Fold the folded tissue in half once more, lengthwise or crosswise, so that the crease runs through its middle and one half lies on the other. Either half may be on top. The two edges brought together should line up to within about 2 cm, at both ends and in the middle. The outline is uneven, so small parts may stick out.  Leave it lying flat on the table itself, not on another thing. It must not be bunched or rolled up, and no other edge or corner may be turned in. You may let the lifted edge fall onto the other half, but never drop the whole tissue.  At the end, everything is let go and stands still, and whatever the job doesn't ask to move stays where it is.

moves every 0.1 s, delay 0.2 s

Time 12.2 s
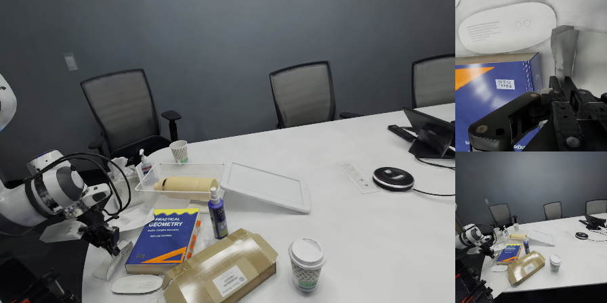C528 R398652388528596493407529524009e361488356

R491499503493500475492
R493500504493501473492
R495500503493501473492
R496502503493502473492
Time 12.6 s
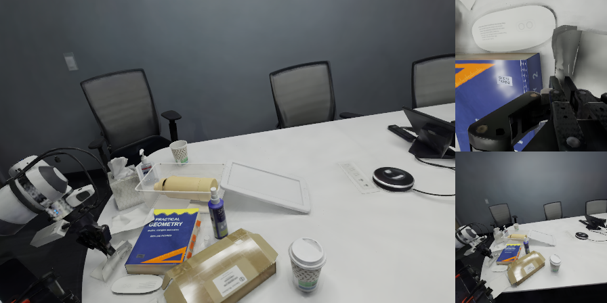C528 R394652389548587488416550520009e345493353

R497503503493502473492
R496505504493502473492
R493507503492502474492
R490509501492502474492
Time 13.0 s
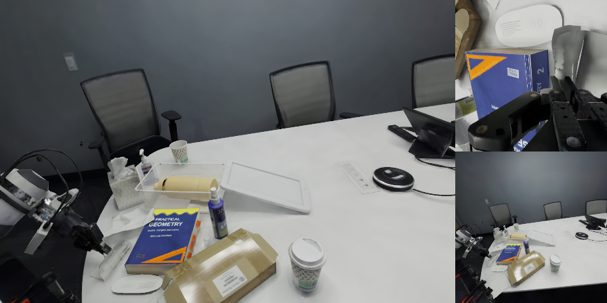C528 R392651390570570484432572516009e331501350

R489511500492503474492
R487514500493503476492
R485516500493503478492
R489514499494503485492
